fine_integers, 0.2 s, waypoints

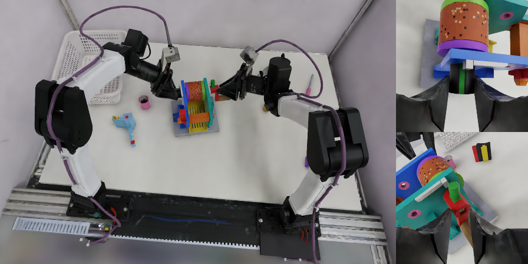R 403 -66 163, 30 94 -17, 89 -34 -30, 26. L 375 91 154, 6 -85 -53, -92 -25 29, 32. Camera -122 -14 829, 46 2 -89, 7 -100 1
40317,-6562,16338,-16754,-8625,-11249,2607,37459,9134,15358,18664,-12090,7399,3223

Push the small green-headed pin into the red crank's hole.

39878,-7229,19084,-16086,-9215,-11721,2616,37352,8873,15555,18396,-12110,7599,0
